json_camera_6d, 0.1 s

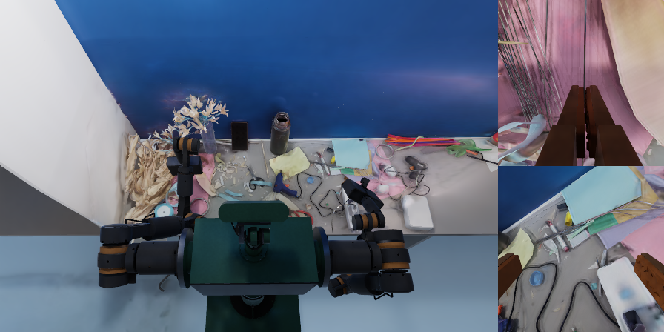R 443 72 1246, 1 -40 92, 87 45 19, 72. L -278 52 1379, 1 50 87, 100 -4 2, 1. Camera 1266, -1 -49 -87
{"right": {"position": [0.443, 0.072, 1.246], "rotation": [0.493, -0.796, -0.350, 0.870, 0.454, 0.191], "gripper": 0.072}, "left": {"position": [-0.278, 0.052, 1.379], "rotation": [-0.044, -0.866, 0.499, 0.999, -0.041, 0.016], "gripper": 0.001}}

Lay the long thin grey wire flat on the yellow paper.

{"right": {"position": [0.443, 0.072, 1.246], "rotation": [0.494, -0.796, -0.350, 0.870, 0.455, 0.191], "gripper": 0.072}, "left": {"position": [-0.269, 0.054, 1.368], "rotation": [-0.044, -0.867, 0.496, 0.999, -0.042, 0.015], "gripper": 0.000}}
